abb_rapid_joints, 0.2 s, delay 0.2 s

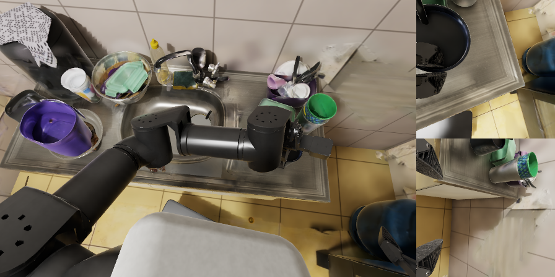R joints 3 -9 -47 -129 32 46 93, 375 -453 180, 75 30 -59, 38 -92 2, 92. L joints -60 5 -70 -90 -3 76 -60, 442 -129 93, 4 -37 -93, -100 -3 -3, 5. Camera 159 22 823, 32 15 -93, 44 -90 0
T_ROB_R: MoveAbsJ [3.4,-8.5,-47.4,-129.0,31.9,46.3,93.4], vmax, fine, tool0;
T_ROB_R: g_MoveTo 92.4;
T_ROB_L: MoveAbsJ [-60.5,5.1,-70.1,-90.1,-2.8,75.7,-59.9], vmax, fine, tool0;
T_ROB_L: g_MoveTo 5.2;

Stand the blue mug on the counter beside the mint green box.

T_ROB_L: MoveAbsJ [-58.8,2.7,-70.6,-84.8,-3.7,71.8,-57.9], vmax, fine, tool0;
T_ROB_L: g_MoveTo 0.0;
